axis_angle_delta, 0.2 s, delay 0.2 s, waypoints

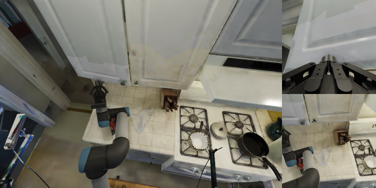R 656 321 468, 73 21 66, 28 -96 0, 1. Camera 155 -43 1186, 53 8 -84, 15 -99 0

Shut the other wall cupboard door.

position: 0.7 -0.5 0.1; rotation: -0.13 0.51 -0.85 1.4; gripper: 0.0
